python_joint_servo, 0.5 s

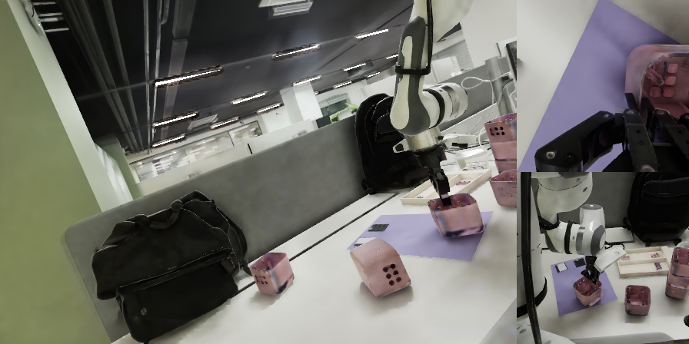R joints -19 18 10 -142 0 157 -57, 455 -70 74, -5 3 -100, -72 69 6, 4. Camera -83 600 399, 95 -30 -7, -31 -88 -36
arm.servo_j([-0.332, 0.317, 0.166, -2.471, 0.000, 2.738, -0.991])
arm.gripper.move(0.004)

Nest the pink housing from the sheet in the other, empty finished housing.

arm.servo_j([-0.465, 0.097, 0.165, -2.531, 0.208, 2.603, -1.092])
arm.gripper.move(0.000)
